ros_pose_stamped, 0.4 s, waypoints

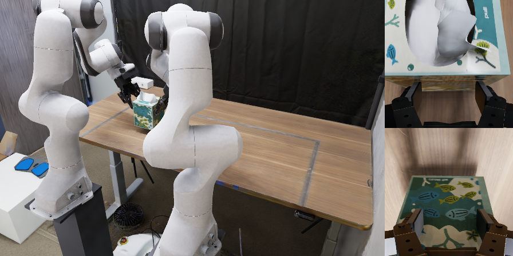R 521 175 130, -1 51 -86, -100 -1 0, 56. L 519 314 133, 3 -50 -87, -100 -2 -3, 55. Camera -606 -544 764, 79 38 -48, 44 -90 0
right_pose: {position: {x: 0.5214, y: 0.1749, z: 0.1303}, orientation: {x: -0.686, y: 0.678, z: 0.190, w: 0.185}}
right_gripper: {position: 0.0555}
left_pose: {position: {x: 0.5186, y: 0.3139, z: 0.1332}, orientation: {x: 0.686, y: -0.680, z: 0.192, w: 0.171}}
left_gripper: {position: 0.0555}

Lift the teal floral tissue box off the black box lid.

right_pose: {position: {x: 0.5282, y: 0.2048, z: 0.0919}, orientation: {x: -0.678, y: 0.681, z: 0.194, w: 0.195}}
right_gripper: {position: 0.0560}
left_pose: {position: {x: 0.5282, y: 0.3122, z: 0.0937}, orientation: {x: 0.678, y: -0.681, z: 0.196, w: 0.195}}
left_gripper: {position: 0.0560}
